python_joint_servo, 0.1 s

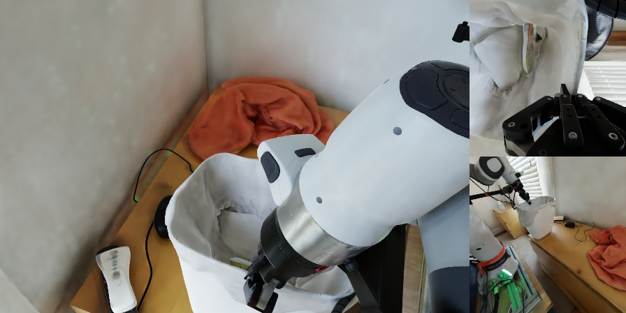R joints -1 -42 38 -156 21 139 15, 365 222 289, 36 2 -93, -7 100 -1, 5. Camera 289 441 744, 29 -64 -71, -91 -41 0
arm.servo_j([-0.025, -0.739, 0.668, -2.729, 0.362, 2.423, 0.261])
arm.gripper.move(0.005)

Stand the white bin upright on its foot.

arm.servo_j([-0.089, -0.672, 0.745, -2.651, 0.292, 2.399, 0.297])
arm.gripper.move(0.000)
